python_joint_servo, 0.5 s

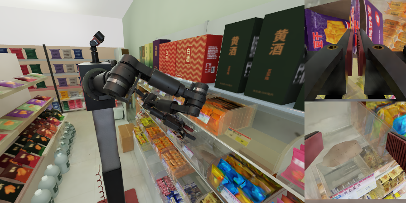R joints -37 60 11 -120 8 125 127, 460 -389 222, 75 -44 -49, -51 -86 0, 79. L joints 74 60 -39 -111 11 67 -17, 509 298 136, 71 -13 -70, -69 -32 -65, 5. Camera -44 -915 700, 35 87 -34, 93 -38 0
right.servo_j([-0.648, 1.045, 0.188, -2.094, 0.137, 2.184, 2.216])
right.gripper.move(0.079)
left.servo_j([1.287, 1.042, -0.684, -1.942, 0.186, 1.174, -0.300])
left.gripper.move(0.005)

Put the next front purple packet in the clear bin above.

right.gripper.move(0.080)
left.servo_j([1.453, 1.131, -0.553, -1.975, 0.676, 1.256, -0.388])
left.gripper.move(0.000)
